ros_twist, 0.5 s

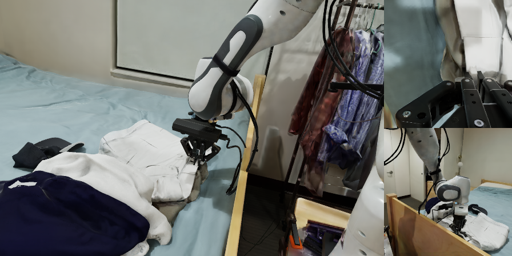R 453 -192 61, 1 0 -100, 100 4 1, 9. Camera 195 526 522, 35 -85 -40, -90 -42 11

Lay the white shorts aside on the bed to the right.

twist: {linear: {x: 0.018, y: -0.195, z: 0.062}, angular: {x: 0.00, y: 0.00, z: 0.00}}
gripper: {position: 0.000}
